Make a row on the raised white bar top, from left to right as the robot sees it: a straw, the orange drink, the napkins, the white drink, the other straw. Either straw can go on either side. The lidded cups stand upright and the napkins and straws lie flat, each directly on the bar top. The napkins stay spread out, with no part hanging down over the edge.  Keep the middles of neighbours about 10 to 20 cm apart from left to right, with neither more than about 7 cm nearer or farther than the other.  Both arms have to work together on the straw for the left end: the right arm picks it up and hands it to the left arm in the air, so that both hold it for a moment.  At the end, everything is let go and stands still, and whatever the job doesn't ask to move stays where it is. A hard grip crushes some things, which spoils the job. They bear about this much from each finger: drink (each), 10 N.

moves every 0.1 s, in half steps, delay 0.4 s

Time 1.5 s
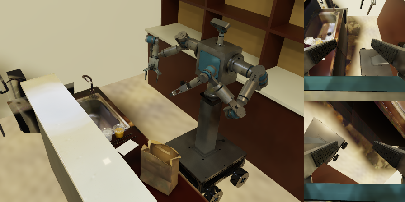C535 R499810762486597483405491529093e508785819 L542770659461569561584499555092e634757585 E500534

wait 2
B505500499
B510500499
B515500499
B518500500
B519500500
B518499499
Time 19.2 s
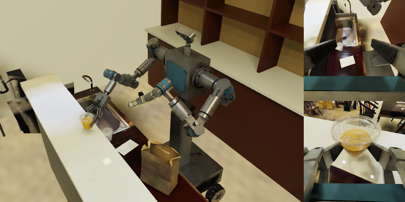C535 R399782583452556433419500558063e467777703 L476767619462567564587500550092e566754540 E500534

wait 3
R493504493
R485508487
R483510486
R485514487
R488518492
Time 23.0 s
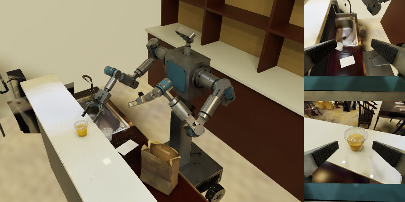C535 R401777588451555433419500559092e467778704 L476767619462567564587500550092e566754540 E500534

hold
R510504510501494498500e498508506
R537512535503480495500e498522521
R567514565506466492500e496536534
R580512584506458495500e496540541
R576506584503458499500e499538540
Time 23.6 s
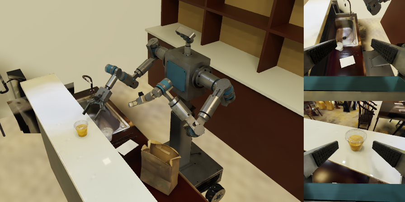C535 R402775590452555432419500558092e467779705 L476767619462567564587500550092e566754540 E500534

R551502559502472501500e500526529
R517502524500490500500e499510512
R502500504
hold
hold
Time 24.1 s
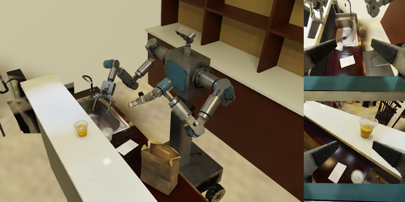C535 R419777608477559423404500529092e466786712 L476767619462567564587500550092e566754540 E500534

hold
R506518502502496501500e502510508
R528562505505482503500e507530529
R559614513509468504500e513554555
R586654527512456503500e522568578
R609672543509450501500e532574595
R626674560505450496500e543574607
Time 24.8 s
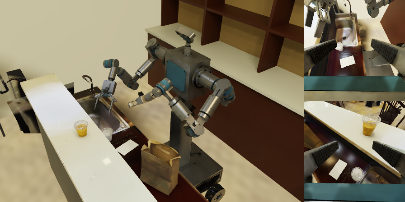C535 R422780610481560422403499523092e467789716 L475767619463567564587500550092e566754540 E500534

R631660570502452494500e545562608
R623630572498460492500e542548601
R598592559497472491500e535532580
R558554539497484493500e522518549
R523520516499494497500e509506518
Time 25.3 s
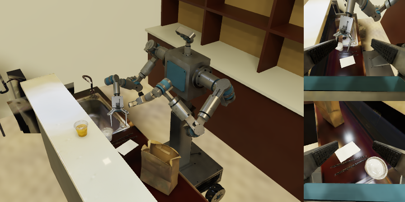C535 R449820620514565425402496478092e474806738 L475767619463567564587500550092e566754540 E500534

R505504503
hold
hold
hold
R503504492500494500495
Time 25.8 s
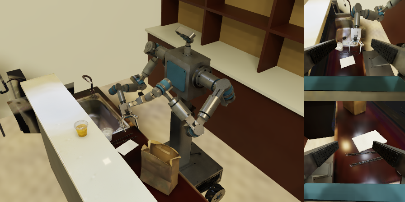C535 R467838631531562428408501460092e481812753 L475767619463567564587500550092e566754540 E500534

R506508485500488500495
R508508481498486499489
R509508480498486499489
R509508480501486498489
R508508481500486500489
R508508481500486500489
R508508481500486500489
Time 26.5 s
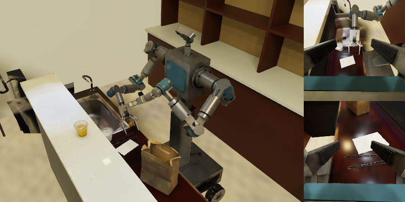C535 R468839629536562430411500454085e479811750 L475767620463567564587500550092e566754540 E500534

R509508480500486500489
R509508480500486500489
R508510481500486500489
R508510481500486500489
R509508480500486500489
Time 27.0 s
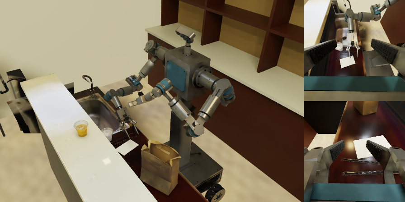C535 R470842623546562437419500441062e473806740 L475767620463567564587500550092e566754540 E500534

R508508481500486500489
R508510484501488498493
R508512484501490498500
R508516488500494500500
R506516492500496500500
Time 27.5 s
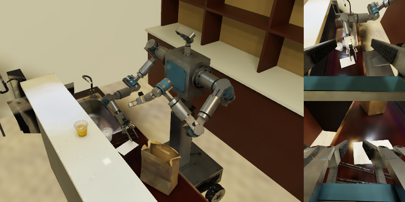C535 R473845618554562443428500431041e469801731 L475767620463567564587500550092e566754540 E500534

R503508495
R501506498
R500510500
R501508498
R501508498
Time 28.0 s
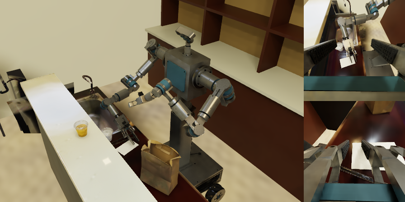C535 R475849616559562448433501426036e467797725 L475767619463567564587500550092e566754540 E500534

R500504500500500500495
R500500500500500500495
R500500500500500500489
R500500500500500500489
R502500501500500500489
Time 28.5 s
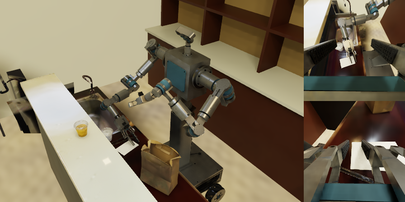C535 R475850615559562448433501426035e467796724 L475767619463567564587500550092e566754540 E500534

R500500500500500500490
R500500500500500500489
R500498500500500500492
R500500500500500500493
R500500500500500500495
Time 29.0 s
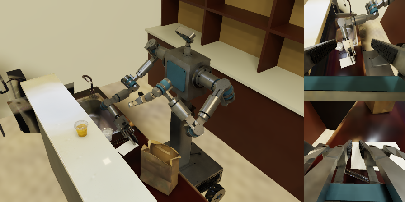C535 R475850615559561448433501426019e467796724 L475767619463567564587500550092e566754540 E500534

R500500500500500500495
R500500500500500500495
R500500500500500500495
R500500500500500500505
R500494500
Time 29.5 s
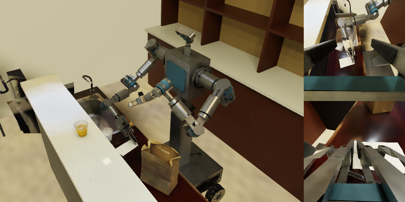C535 R475850615559562448433501426008e467796724 L475767619463567564587500550092e566754540 E500534

R500488500
R500482500
R500478500
R500474500
R500474500
R500484500
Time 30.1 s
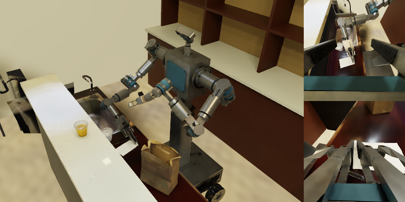C535 R475849615559562448433501426008e467796724 L475767619463567564587500550092e566754540 E500534

hold
hold
hold
R500452493e495490489
R501348488498500499500e484466470
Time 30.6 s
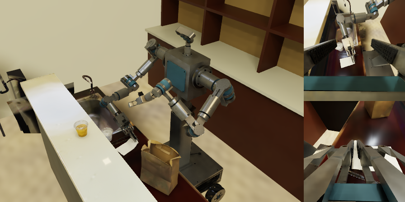C535 R475844615559562448433501426008e466796724 L475767619463567564587500550092e566754540 E500534

R502284497e477448455
R499332509499500504500e481456463
R498430506e492478483
R500488500
hold
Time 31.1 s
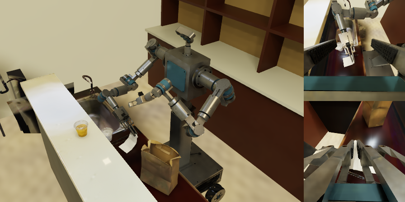C535 R475823614559561448432502426008e465792721 L475767620463567564587500550092e566754540 E500534

hold
hold
R493494500498502499500e501502503
R468478500496512499500e497504508
R437454503493524500500e496508517
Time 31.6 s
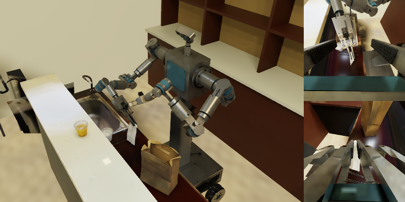C535 R474806615558562447432500426008e462787717 L475767620463567564587500550092e566754540 E500534

R407432509490536500500e491510523
R378416523487548501500e490512532
R351404544486556500500e490514537
R333400568484564499500e489514541
R322396594481570499500e488516545
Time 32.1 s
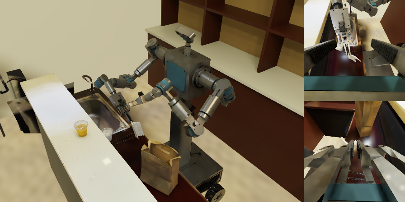C535 R465799615551560438424498436008e462788719 L475767619463567564587500550092e566754540 E500534

R324400622479572498500e490516546
R334400643478572497500e490512546
R353410654479568498500e489510544
R379422652481560499500e492508540
R408436638483550500500e495508535
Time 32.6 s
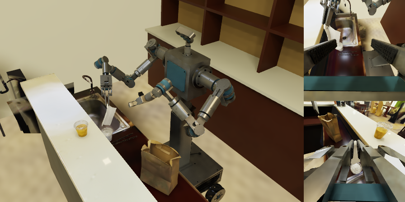C535 R423772633506548412401493490008e459791729 L475767619462567564587500550092e566754540 E500534

R438456608486538500500e499508526
R466476564493522500500e501506516
R489492524497508501500e500502507
R497498505
hold
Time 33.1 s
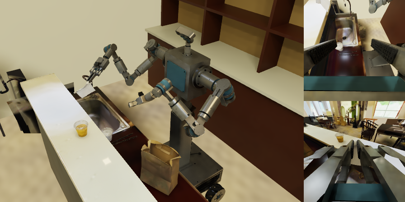C535 R390751670457532416411499545008e456793740 L475767619463567564587500550092e566754540 E500534

hold
hold
R484500499500506500500e500500500
R439500497498522496500e502502501
R393498500495538497500e501504503
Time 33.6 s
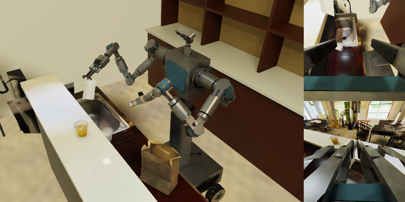C535 R387749676451530418414500551008e457794742 L475767619463567564587500550092e566754540 E500534

R372494507495546504500e504506505
R375488514495546511500e504508505
R403482514498536513500e503506507
R443484509500522510500e501502503
R479496505499508504500e502502501
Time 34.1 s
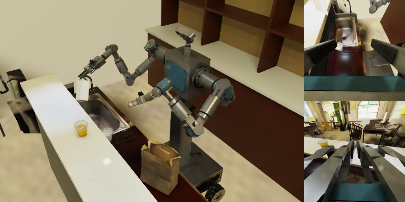C535 R370749677435528429427503568008e457795742 L475767620463567564587500550092e566754540 E500534

hold
hold
hold
hold
hold
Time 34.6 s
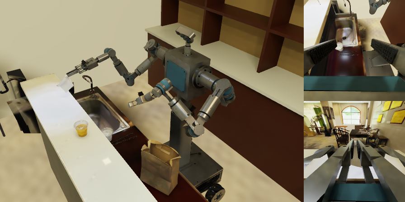C535 R353746679419521445444499583008e457796743 L475767619463567564587500550092e566754540 E500534

R505504489
R509508480501500498500
R511510476
R511508476501500498500
R511510476
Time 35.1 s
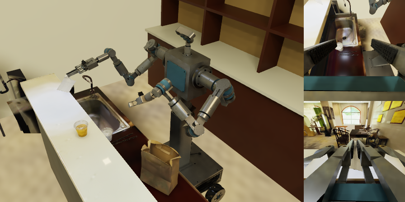C535 R353746679419521445444500583008e458796743 L475767619463567564587500550092e566754540 E500534

R510508478501500498500
R510510478502500497500
R510508478
R511508476501502498500
R511510476
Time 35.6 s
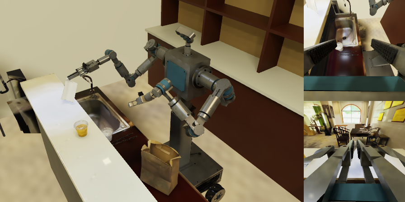C535 R355749673419523446444500583008e460796739 L475767620463567564587500550092e566754540 E500534

R511510476503500499500
R510510478
R510508478501500498500
R511510476
R511510476501500498500
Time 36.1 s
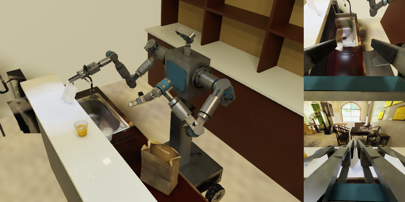C535 R359751666419525447445499583008e462796735 L475767619463567564587500550092e566754540 E500534

R511510476502500497500
R510510478
R509510477502500497500
R509512477
R509510477501500498500
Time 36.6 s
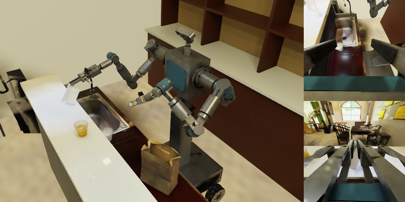C535 R361753661420527447445499583008e463797732 L475767619463567564587500550092e566754540 E500534

R509512477502500497500
R509510477502500497500
R509510477502500497500
R509512477
R506512477502500497500
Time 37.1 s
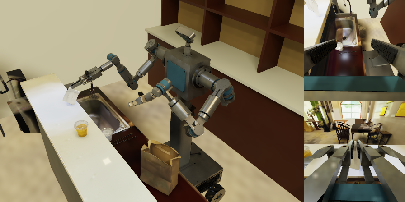C535 R364756654420530448445499583008e465796728 L475767619463567564587500550092e566754540 E500534

R506512477
R509510477502500497500
R509512477503500495500
R507510476
R507510476502500497500
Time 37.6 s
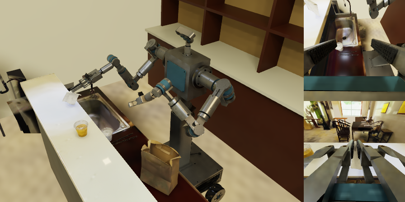C535 R366759648421534448445499583008e466794724 L475767619463567564587500550092e566754540 E500534

R507512478
R509510477502500497500
R509512477
R507510476502500497500
R506512477503500495500
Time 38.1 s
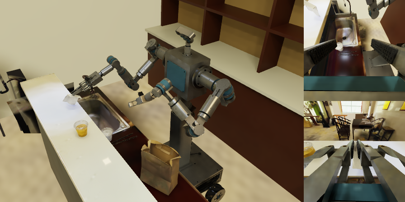C535 R367762642422537449445499583008e467793720 L475767620463567564587500550092e566754540 E500534

R509510477
R509512477502500497500
R506512477
R506510477502500497500
R507512476503500495500
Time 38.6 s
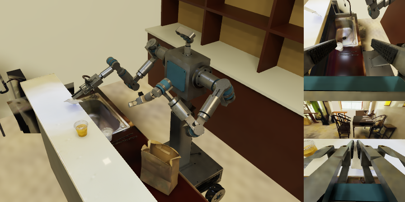C535 R370765635424541450445499583008e468790716 L475767619463567564587500550092e566754540 E500534

R507510476503500495500
R506510477503500495500
R506510477502500497500
R507510476502500497500
R504512476503500495500e488484492
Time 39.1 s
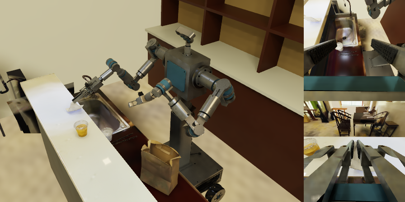C535 R371769629425545451445499583008e469788712 L475767620463567564587500550092e566754540 E500534

R504510476502500494500e487482494
R504510476503498495500
R503512478503500495500
R506514477503500495500
R506512477
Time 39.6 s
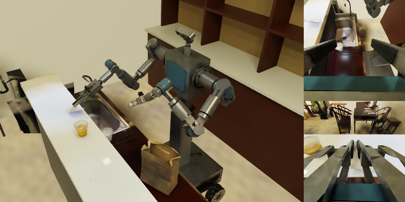C535 R373772623427549453445499583008e468784709 L475767620463567564587500550092e566754540 E500534

R504512476502500497500
R504514476503500495500
R505512479503500495500
R505514479
R503514478502500497500
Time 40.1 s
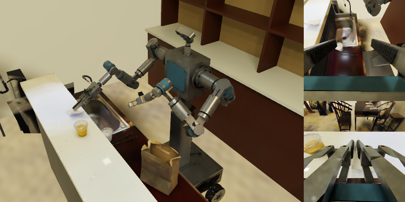C535 R374776616430554454444499583008e468780706 L475767620463567564587500550092e566754540 E500534

R505516479e492486494
R505514479502500497500
R505516479
R502516479501500498500
R503516478502500497500
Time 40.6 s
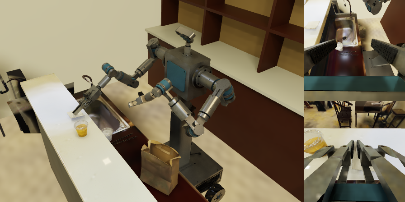C535 R375780610432558455445499583008e468776702 L475767620463567564587500550092e566754540 E500534

R503516478
R504516481
R504518481501500498500
R504518481
R501516481
